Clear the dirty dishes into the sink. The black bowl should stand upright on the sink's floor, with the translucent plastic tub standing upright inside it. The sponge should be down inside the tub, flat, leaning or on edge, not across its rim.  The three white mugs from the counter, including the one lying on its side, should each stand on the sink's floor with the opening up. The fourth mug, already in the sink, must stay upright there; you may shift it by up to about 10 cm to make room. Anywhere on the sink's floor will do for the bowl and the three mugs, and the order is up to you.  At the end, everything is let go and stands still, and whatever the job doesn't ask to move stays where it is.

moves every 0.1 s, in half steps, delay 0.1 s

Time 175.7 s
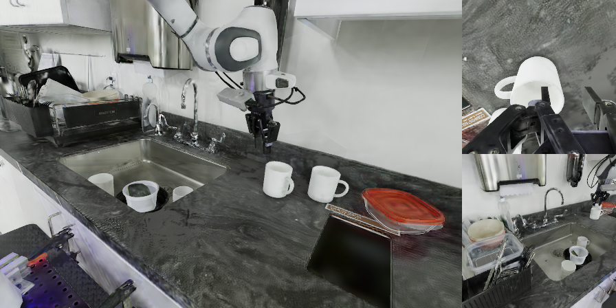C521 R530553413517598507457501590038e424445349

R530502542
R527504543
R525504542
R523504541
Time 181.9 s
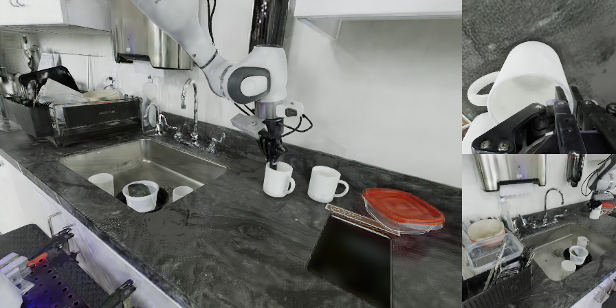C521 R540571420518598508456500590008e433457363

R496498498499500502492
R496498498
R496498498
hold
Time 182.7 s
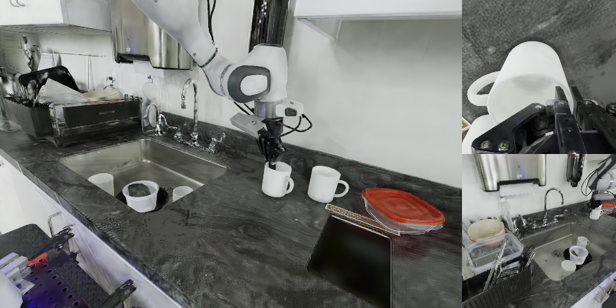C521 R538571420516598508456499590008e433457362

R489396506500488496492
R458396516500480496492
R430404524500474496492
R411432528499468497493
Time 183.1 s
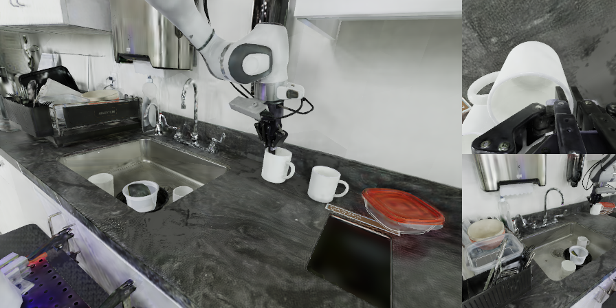C521 R536558422515598510451499587008e430452357

R400456528499466497492
R402472524499466497492
R405488526500466496492
R407496527500464496492
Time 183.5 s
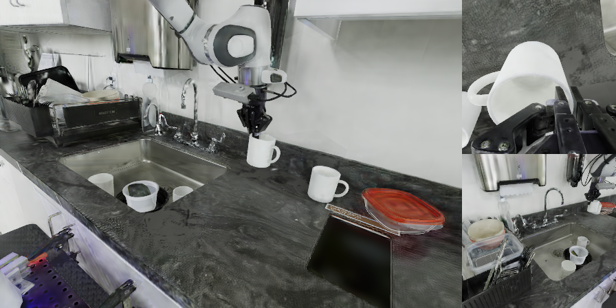C521 R522551427513599512437499578008e424446351

R415500528501464494492
R420508532503464493492
R423512536504462491492
R432514531504466491492
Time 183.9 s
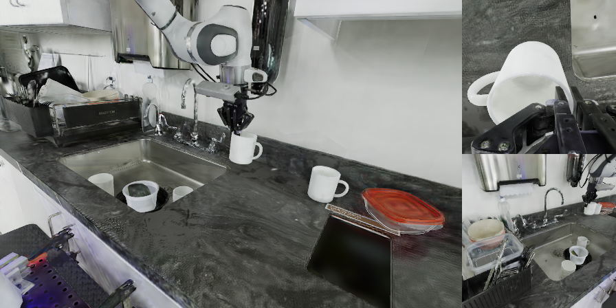C521 R507552432509599513424498565008e421443347

R433518534504464491492
R433522534504464491492
R440522532506466492492
R440528532505466493492
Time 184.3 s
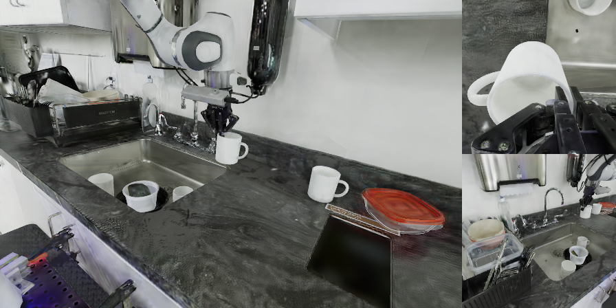C521 R495556437507599514414499550008e418442346

R436532535505464493492
R441532535507468494492
R443542536509468495492
R446552537509468495492
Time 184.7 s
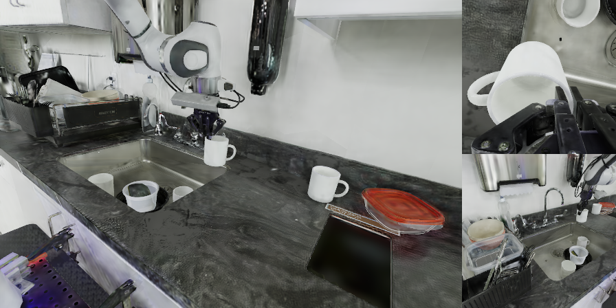C521 R483562441504599515405499532008e417443348

R454558534507468494492
R466574533507468494492
R475586533507470494493
R484596530507470494493
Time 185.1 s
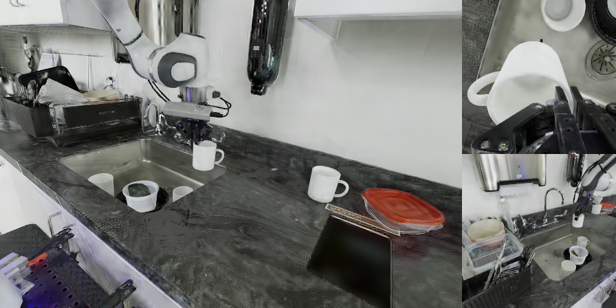C521 R474569444500599517401498516008e416444350

R496604524505472493492
R506606522505474493492
R511608520505476493492
R517580521505484493492
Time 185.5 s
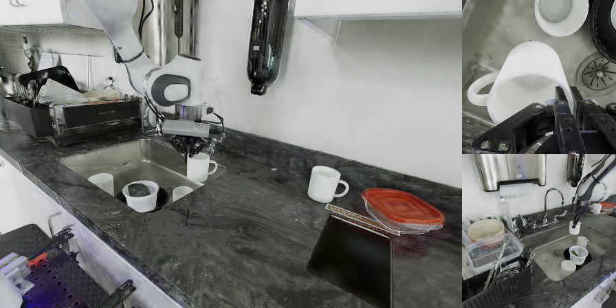C521 R468585445497599517400497498008e418449358

R522574520505490493492
R524566524507494494492
R524564524507494494492
R525562522506496496492
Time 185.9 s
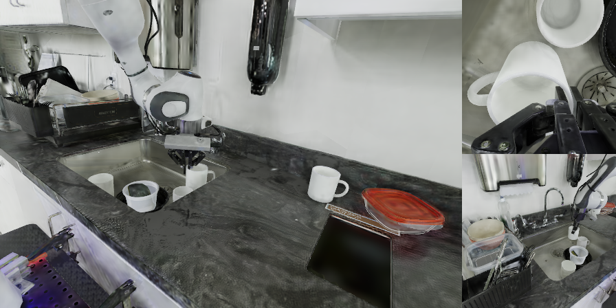C521 R468593445496599517400498492008e421452363

R526556520504498495492
R526544520505500493493
R526536520505502493493
R524532519505502493492
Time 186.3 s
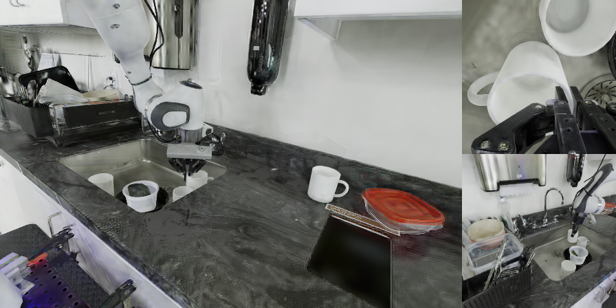C521 R468600445496599516401497489008e424456366

R523530517507504494493
R523530517507504494492
R524532515504504495492
R524532515504504495492
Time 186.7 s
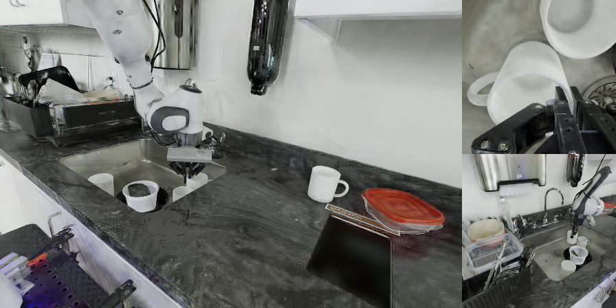C521 R468603446496598517401497489008e425458368

R524526515504504495493
R522520514505504493492
R522514514505504493492
R522512514505504493492
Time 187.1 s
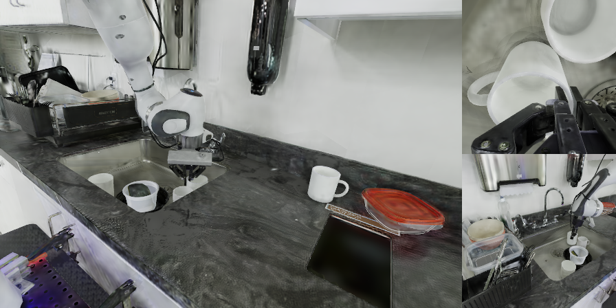C521 R468605446495599516401497489008e425459369

R522510514505504493492
R522512514505504493492
R517512510504502495492
R512510507
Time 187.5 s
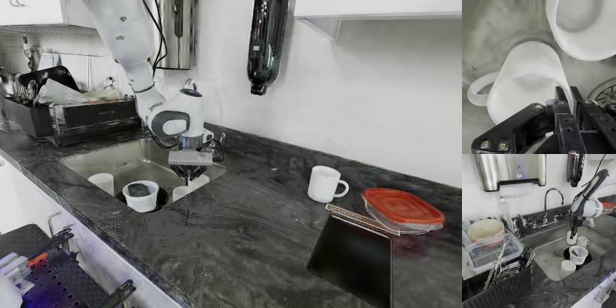C521 R470606447497598518400499490008e426460369

R507506503
hold
hold
R498496499
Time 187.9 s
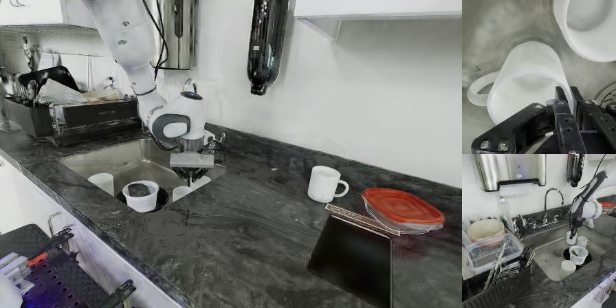C521 R471607448498598519400500491008e426461370

R496496498
R496498498
R496498498
R497498497
R499498497
R499498497
R499498497
R499498497500500500528
R499498497500500500528
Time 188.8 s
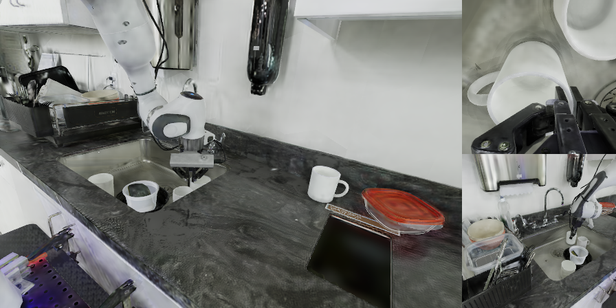C521 R471607448498598519400500490008e426461370

R499498497500500500527
R497498497499500502519
R496502494499500502510
R496502494
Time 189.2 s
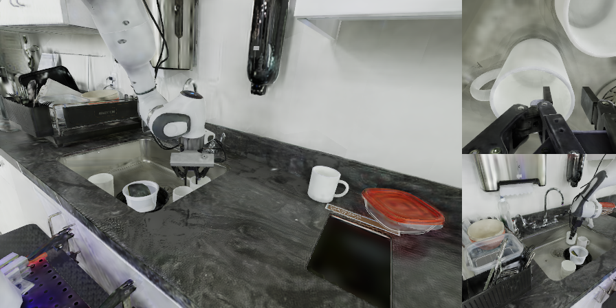C521 R471606448499598520400500491035e426461370

R496502494
R496502494
R495502496
R495502496
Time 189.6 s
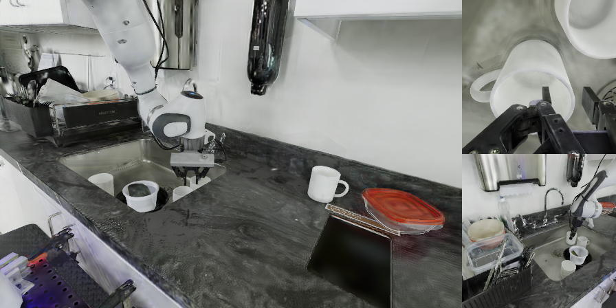C521 R471606448498598519400500491036e427461370

R496500498
hold
hold
R500464491
R500430485
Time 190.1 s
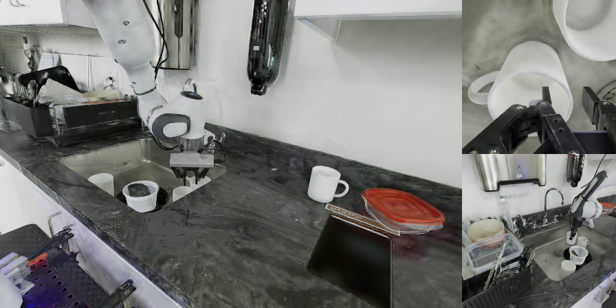C521 R471607448498598519400500490036e426460369

R512404473496496500500
R526388461490490498500
R554388443483482495500
R576396431477478492500
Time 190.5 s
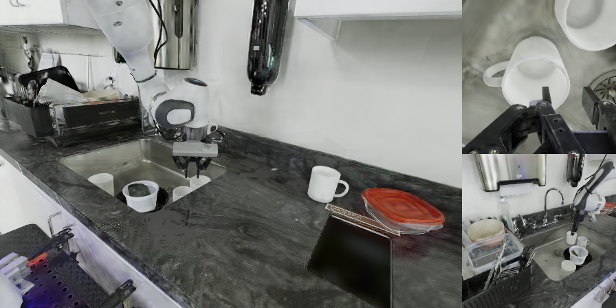C521 R473595445496598518401499486036e425455364

R585418431477478492500
R588438439477478492500
R587452451478478490500
R569472467482482492500
